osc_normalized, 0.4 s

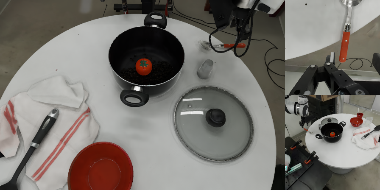R 409 303 70, -13 25 -96, -99 -6 12, 66. Camera 912 -44 560, -46 1 -89, 2 100 0

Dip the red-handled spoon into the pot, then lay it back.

[-0.027, 0.077, -0.033, 0.012, 0.007, 0.004, -0.50]
